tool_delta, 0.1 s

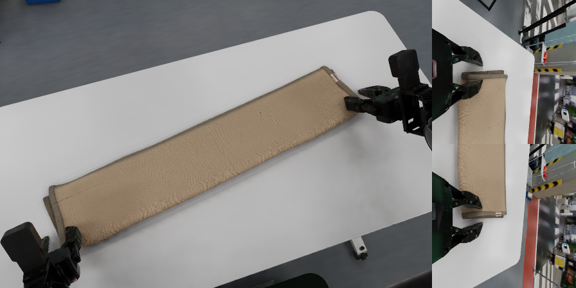R 361 840 547, -32 70 63, 89 -1 45, 38. L -349 843 184, -32 70 63, 89 0 46, 39. Camera 858, 0 90 44, 100 0 0

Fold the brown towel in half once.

R499500501500500500462 L499500500499499501461
